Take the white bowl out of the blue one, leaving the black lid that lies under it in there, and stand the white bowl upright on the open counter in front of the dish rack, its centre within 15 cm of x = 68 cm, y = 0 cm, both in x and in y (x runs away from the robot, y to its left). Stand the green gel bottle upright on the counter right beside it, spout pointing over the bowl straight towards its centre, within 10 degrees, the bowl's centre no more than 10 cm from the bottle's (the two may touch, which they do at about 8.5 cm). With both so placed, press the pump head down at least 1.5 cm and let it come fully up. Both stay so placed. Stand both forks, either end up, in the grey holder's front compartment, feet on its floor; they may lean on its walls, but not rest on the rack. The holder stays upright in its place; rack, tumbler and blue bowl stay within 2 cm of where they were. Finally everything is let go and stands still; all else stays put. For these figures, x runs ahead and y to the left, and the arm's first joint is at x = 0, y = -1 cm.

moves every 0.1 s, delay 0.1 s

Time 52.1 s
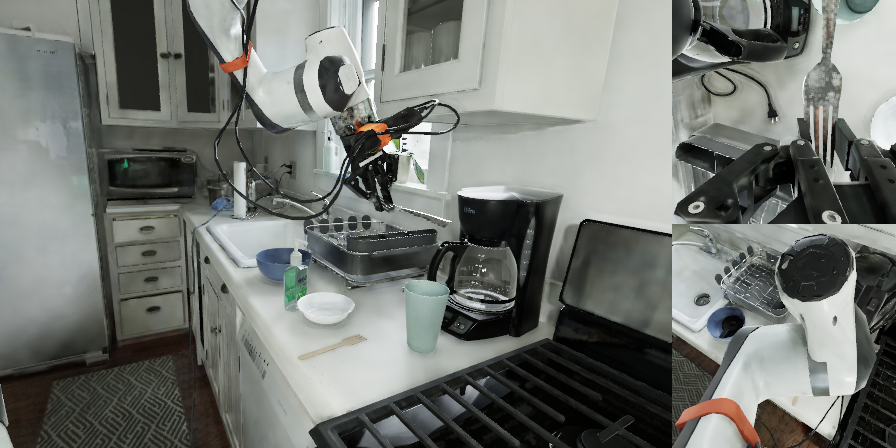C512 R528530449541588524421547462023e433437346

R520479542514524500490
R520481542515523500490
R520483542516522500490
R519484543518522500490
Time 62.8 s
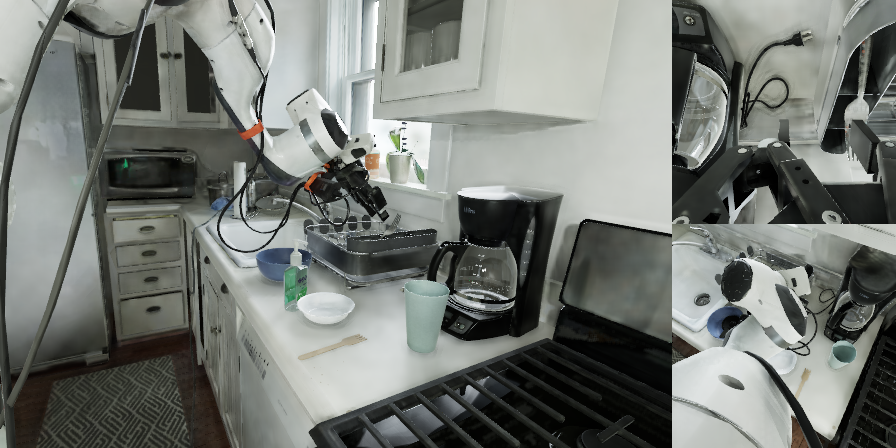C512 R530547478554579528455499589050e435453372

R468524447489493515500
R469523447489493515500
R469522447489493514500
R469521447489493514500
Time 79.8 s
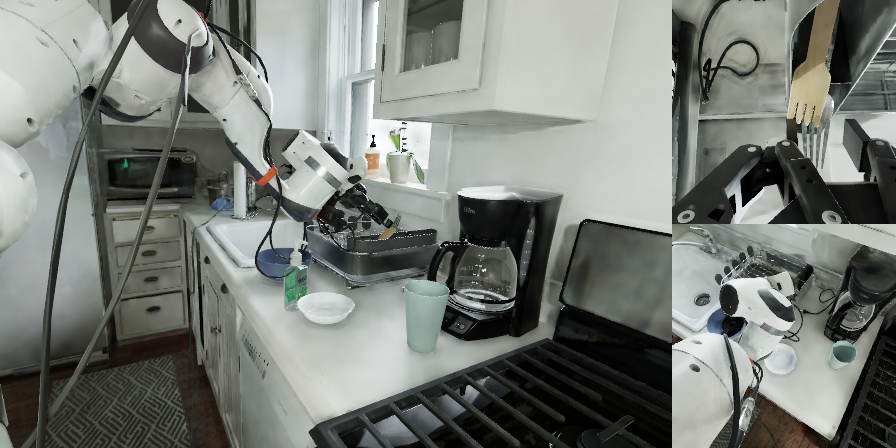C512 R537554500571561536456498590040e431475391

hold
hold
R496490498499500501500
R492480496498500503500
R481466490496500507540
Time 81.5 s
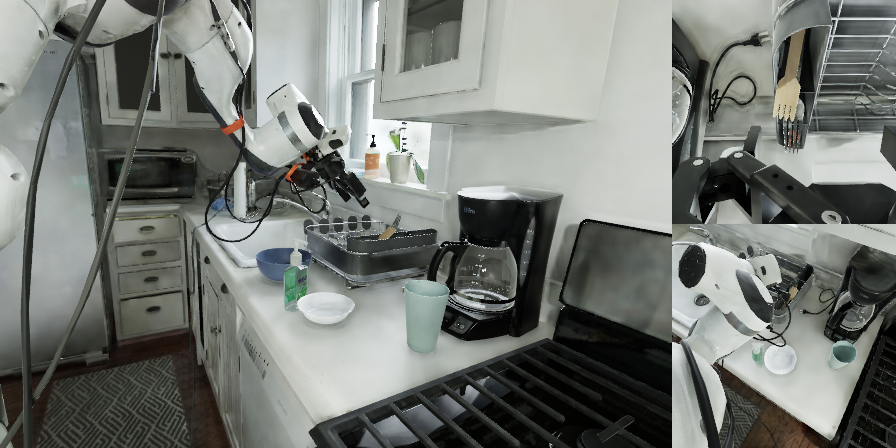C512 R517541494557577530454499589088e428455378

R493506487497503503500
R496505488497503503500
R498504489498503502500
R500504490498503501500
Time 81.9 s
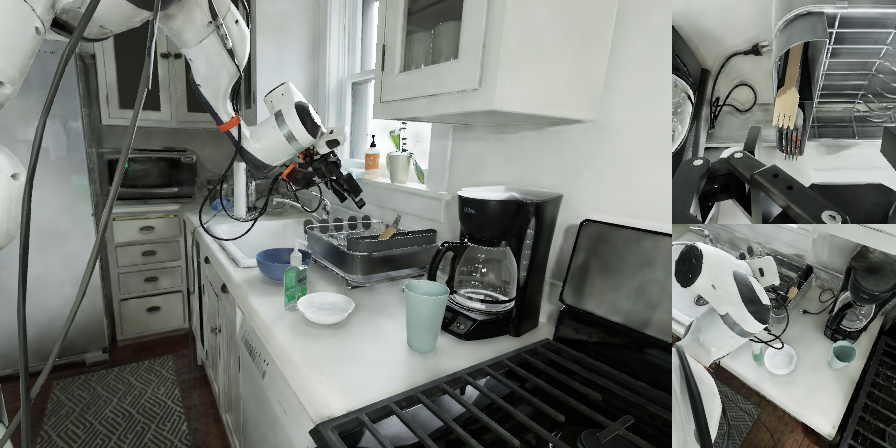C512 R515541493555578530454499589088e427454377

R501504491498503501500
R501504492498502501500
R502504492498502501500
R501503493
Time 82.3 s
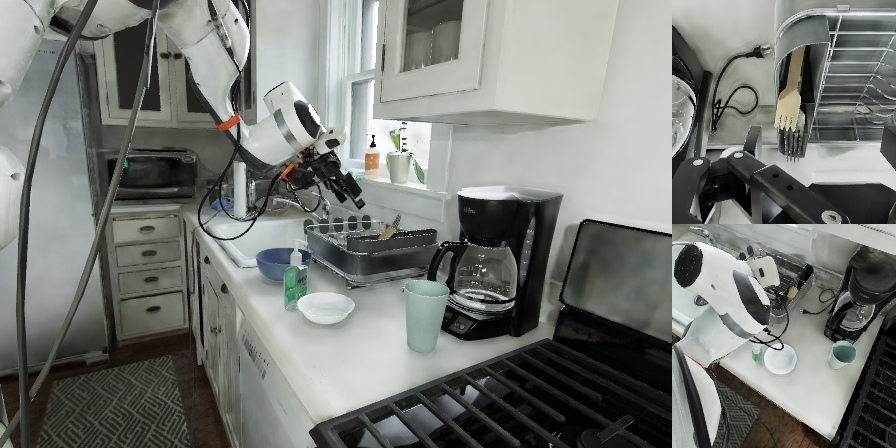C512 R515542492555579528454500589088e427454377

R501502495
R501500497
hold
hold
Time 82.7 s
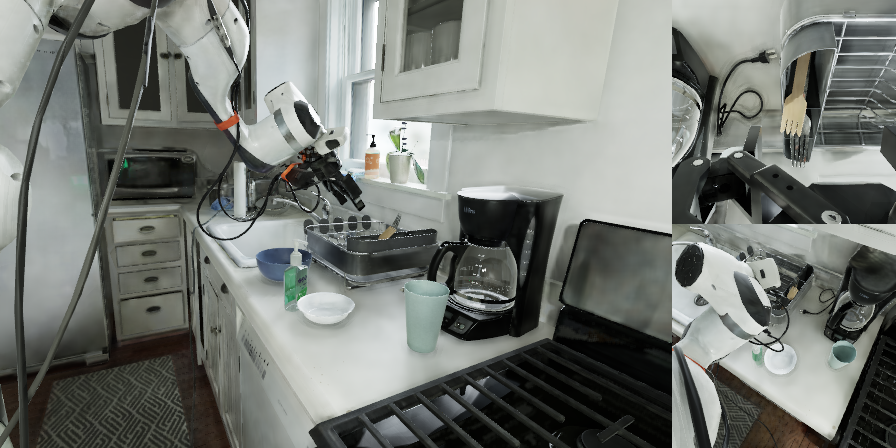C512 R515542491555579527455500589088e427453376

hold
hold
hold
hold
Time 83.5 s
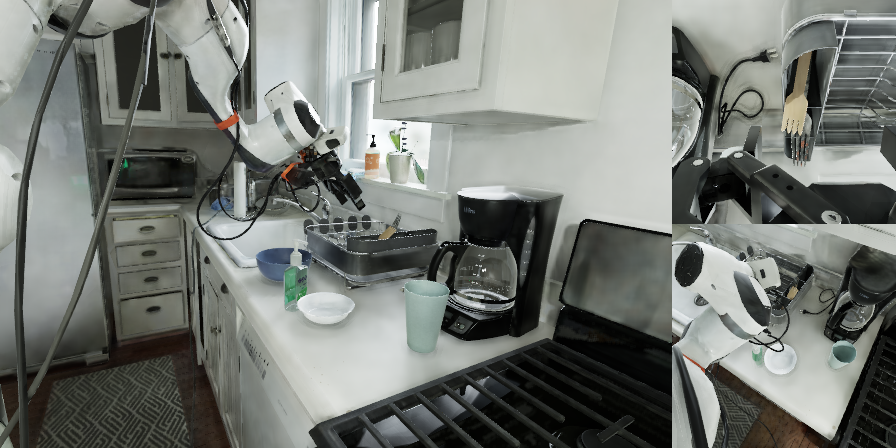C512 R515542491555579527455500589088e427453376

hold
hold
hold
hold
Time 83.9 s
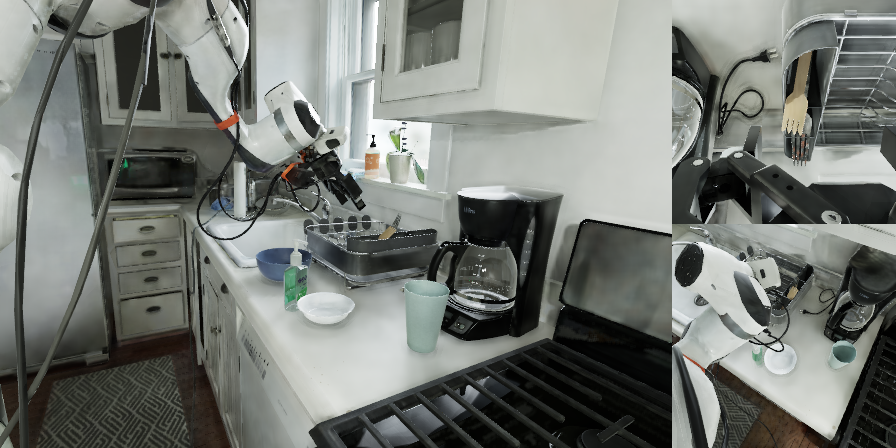C512 R515542491555579527455501589088e427453376

hold
hold
hold
hold
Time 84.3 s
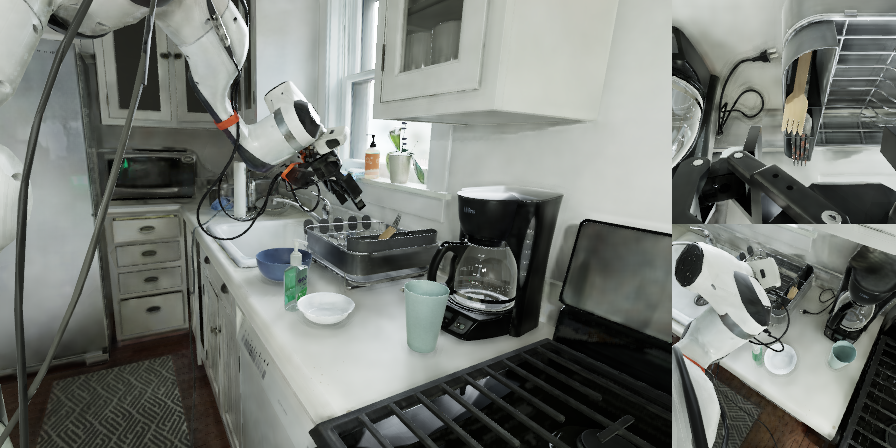C512 R515542491555579527455501589088e427453376

hold
hold
hold
hold
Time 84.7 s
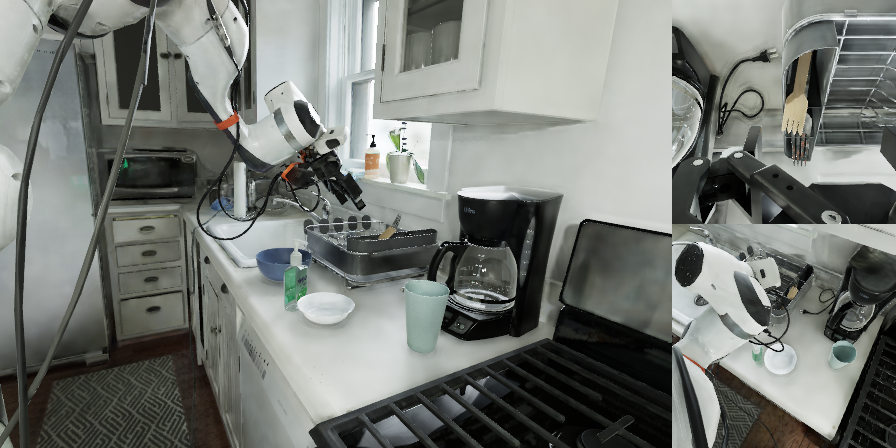C512 R515542491555579527455501589088e427453376

done
